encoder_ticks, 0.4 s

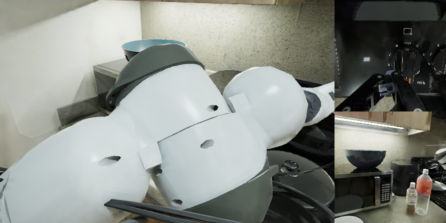R joints -67 50 59 -99 7 193 -49, 803 -304 287, 93 -5 -36, 5 100 1, 34. Camera -13 -332 618, 70 54 -46, 61 -79 0
1285,2621,2720,923,2126,4248,1490,34

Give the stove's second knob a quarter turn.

1286,2625,2721,927,2126,4247,1479,34
